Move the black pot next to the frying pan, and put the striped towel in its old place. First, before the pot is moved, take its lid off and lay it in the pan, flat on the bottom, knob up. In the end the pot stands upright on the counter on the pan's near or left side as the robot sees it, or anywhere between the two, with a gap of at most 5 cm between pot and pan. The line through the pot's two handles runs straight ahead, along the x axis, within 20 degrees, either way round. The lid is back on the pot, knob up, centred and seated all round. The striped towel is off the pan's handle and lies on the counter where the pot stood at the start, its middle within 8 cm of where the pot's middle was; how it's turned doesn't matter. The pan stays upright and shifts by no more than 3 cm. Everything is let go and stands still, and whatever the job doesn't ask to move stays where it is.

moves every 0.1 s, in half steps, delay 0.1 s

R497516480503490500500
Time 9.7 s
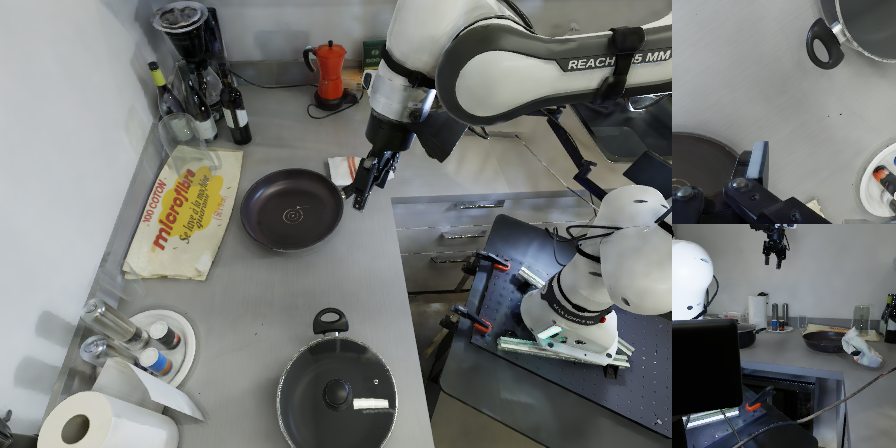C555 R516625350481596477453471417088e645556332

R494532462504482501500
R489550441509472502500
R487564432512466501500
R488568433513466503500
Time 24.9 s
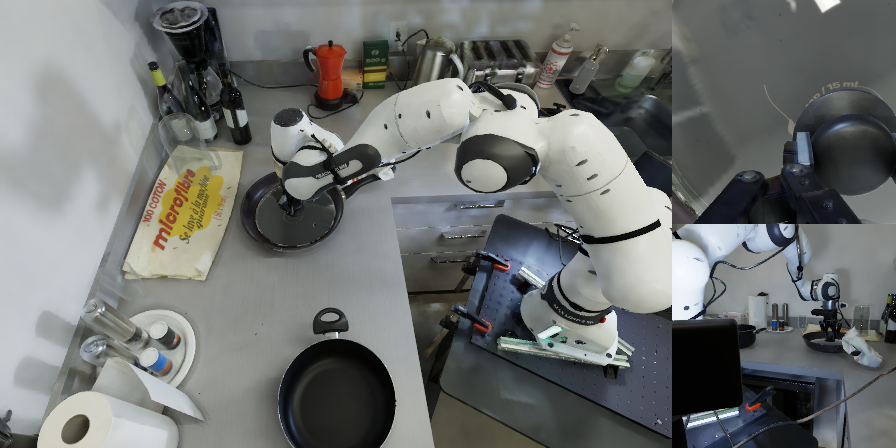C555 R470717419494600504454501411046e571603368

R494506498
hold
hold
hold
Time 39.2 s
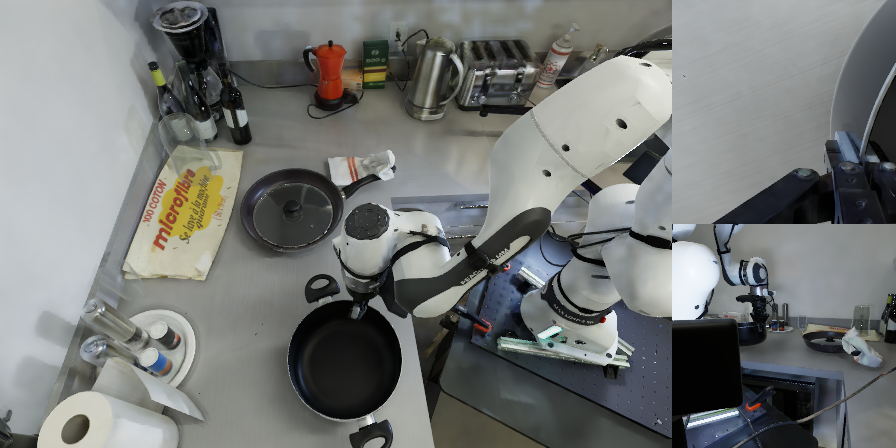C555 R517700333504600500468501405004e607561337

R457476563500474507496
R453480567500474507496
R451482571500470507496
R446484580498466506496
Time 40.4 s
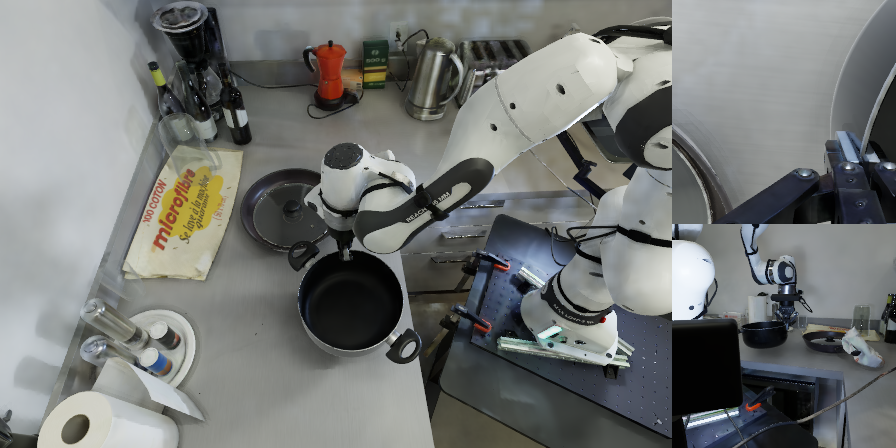C555 R506699367502600500515500401004e599565347

R446504577499464504496
R449510569499466504496
R457508550500476503496
R464516530500484503496
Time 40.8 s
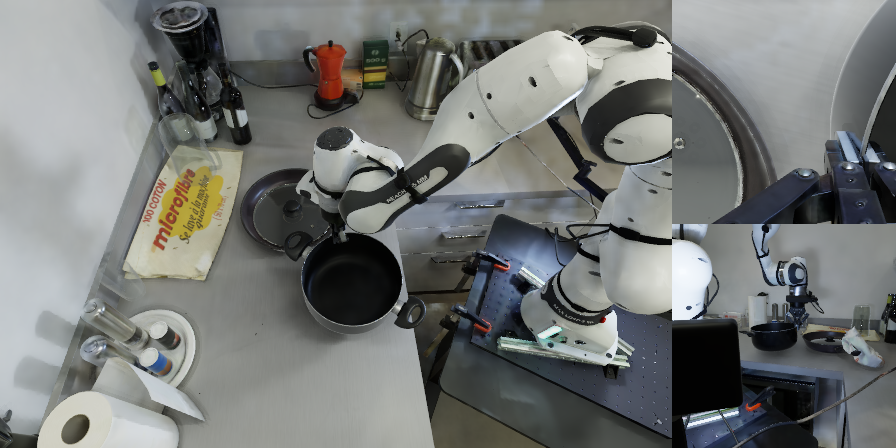C555 R502701379502600500532499405004e595569351

R470518512500490503496
R474520505500494503496
R476518505502496504496
R476514505502496507496
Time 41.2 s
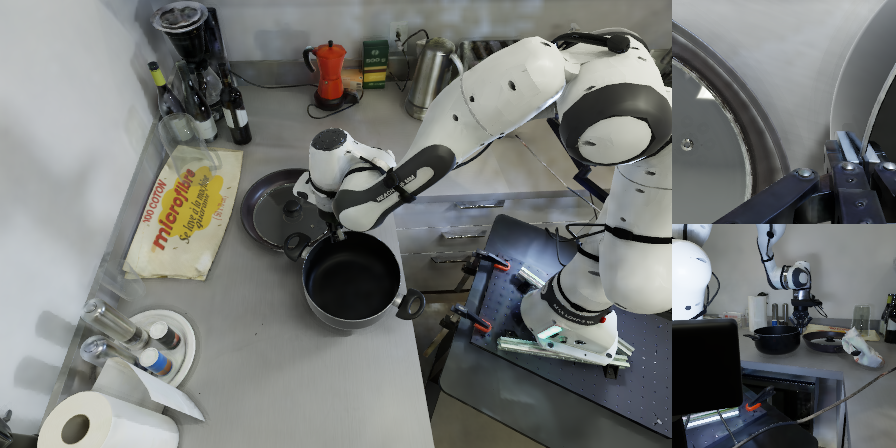C555 R501706382503600499537498407004e591572354

R475506506502496507496
R475504506504498508496
R475504506504498508496
R475508506504498508496
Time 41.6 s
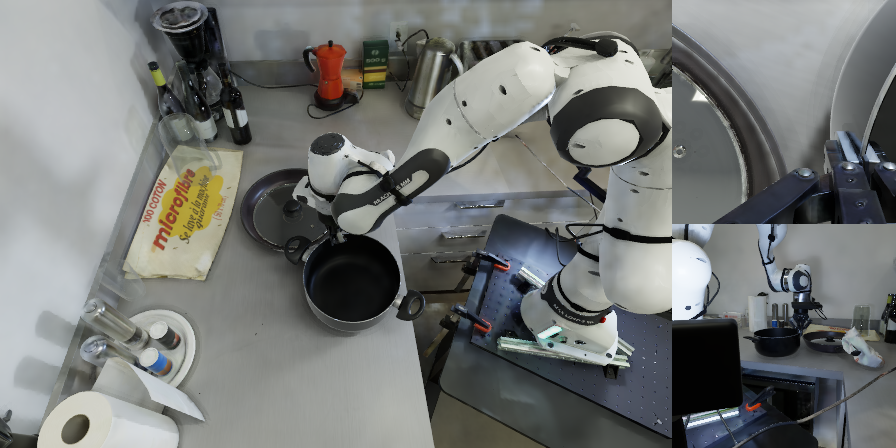C555 R501709382504600498538497407004e590573355

R475512506504498508496
R476512505504500508496
R478510506504500508496
R479508504504500508496
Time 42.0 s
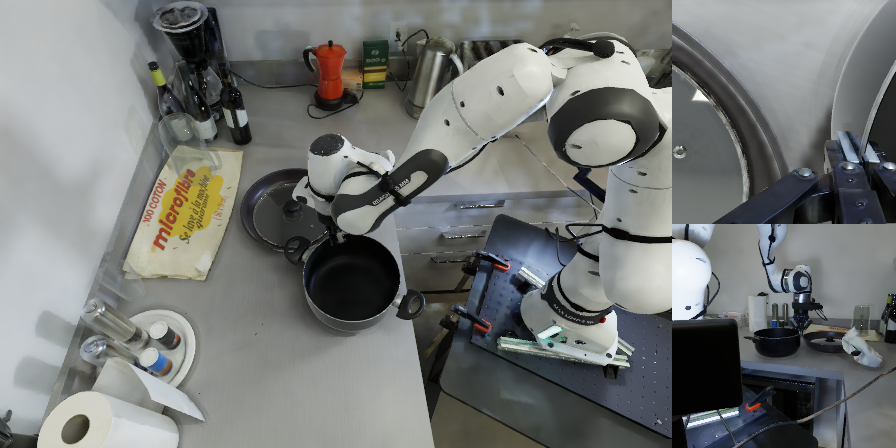C555 R501709382504600498538497407004e589574355

R479506504504500508496
R478506503504500508496
R478506503504500508496
R480504503504500508496
R483502502504500505496
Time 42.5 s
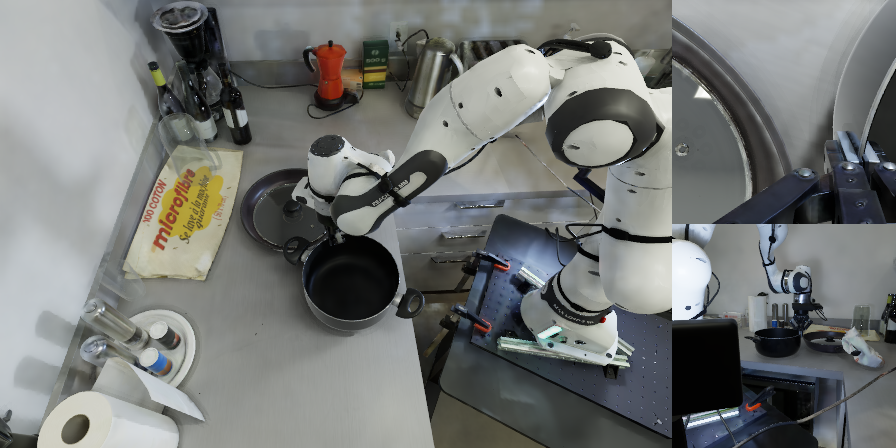C555 R500710382502600499538498407004e589574355

R490502503
R494502501
R496502502
hold
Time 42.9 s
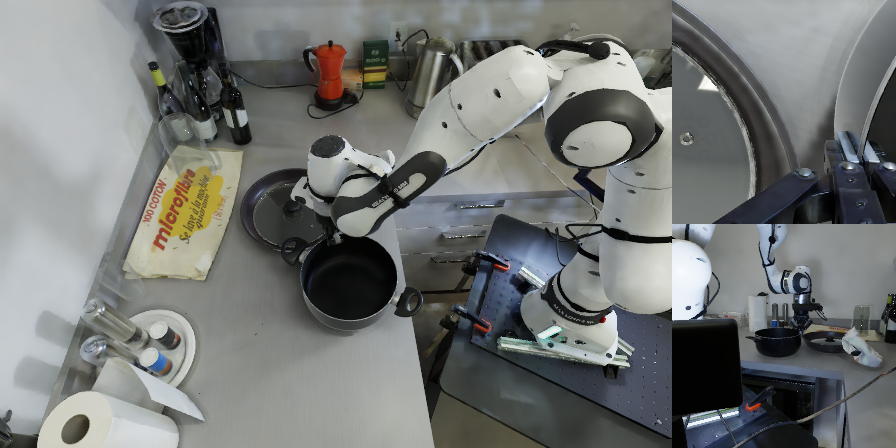C555 R498710382500600499538499408004e588574355

hold
hold
hold
R500502503500500500531
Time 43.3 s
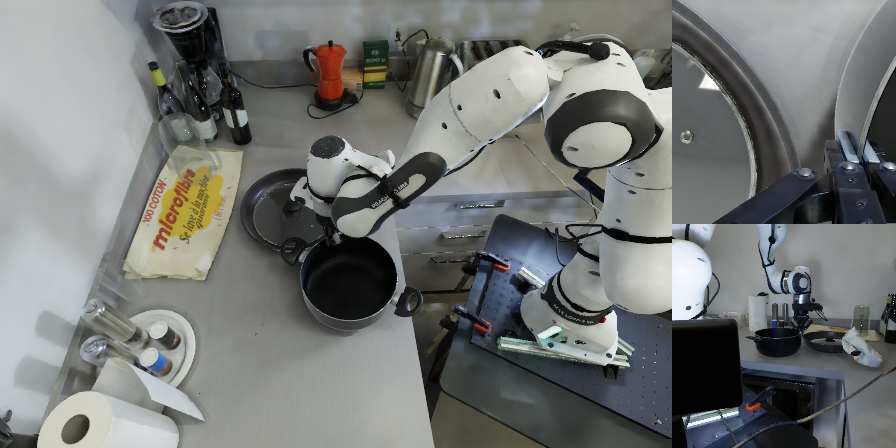C555 R498710382500600500538500408004e588575355

R500502503500500500531
R502502501500500500529
R506502499500500497519
R507502498500500497509
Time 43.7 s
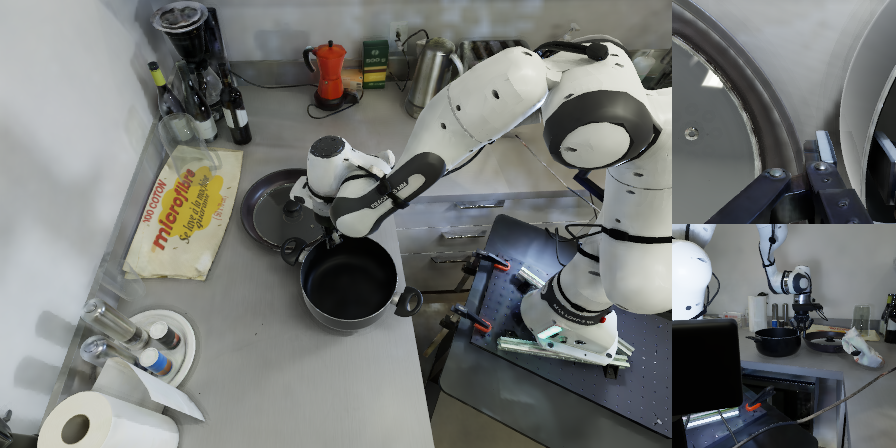C555 R497710383499600500538500408031e588575355

R506500499
R506500499
R506498499
R506498499
R506498499
R506498499
R506498499
R504470498
R503440500
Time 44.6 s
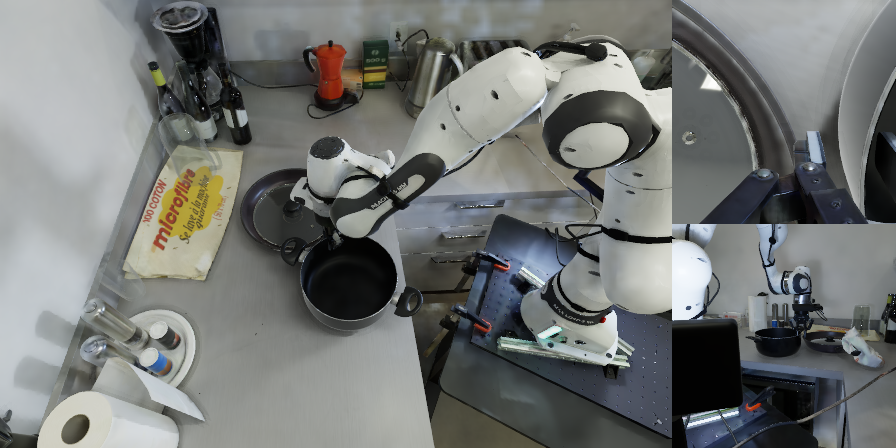C555 R498710383500600500538500408036e588575355

R490404513500508503512
R482374524500516503512
R469396544499530504517
R458428561499540504508
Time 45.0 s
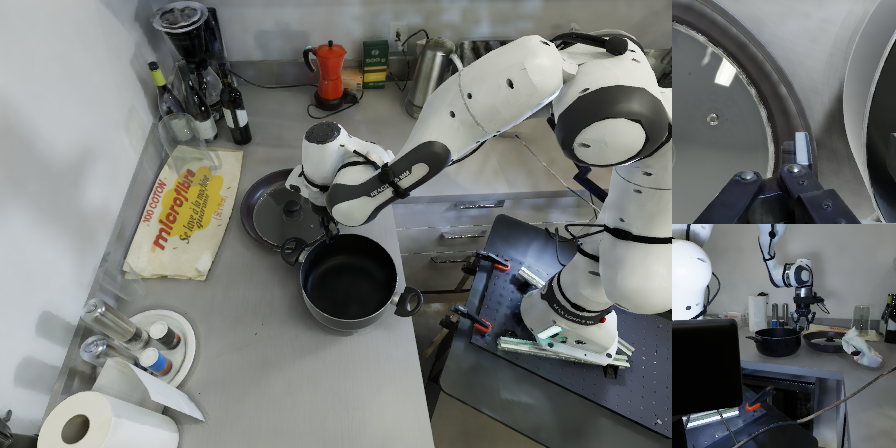C555 R495700385500600501534501406049e591572354

R464468550498534503506
R457496553496536505508
R446510554495540504508
R449514544494534505505
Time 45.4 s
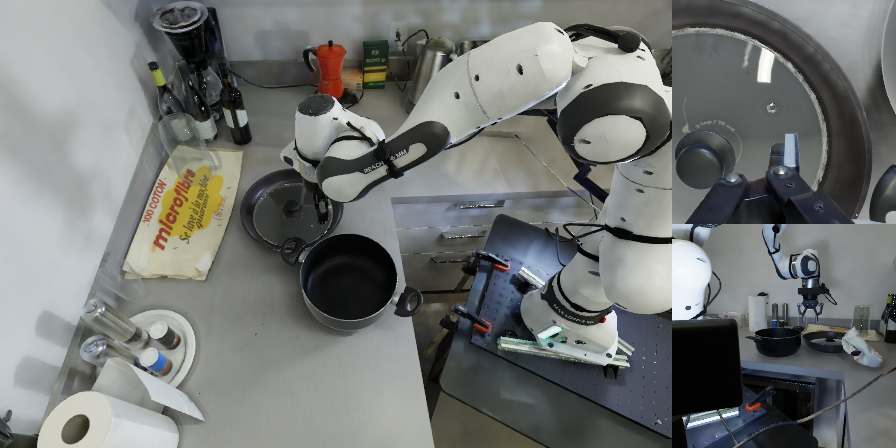C555 R491692394499600503516503401061e591572355

R441514551494538505507
R435512556494542505508
R443508545494534505505
R437508550494538505508
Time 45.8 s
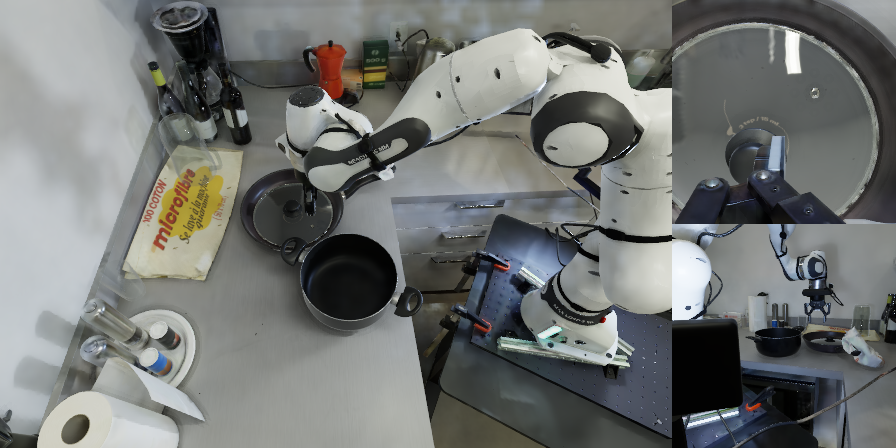C555 R485693403498600504497504400072e586577358

R433510554492542507508
R440510545492534507505
R441520543495532506508
R446528537494528505508
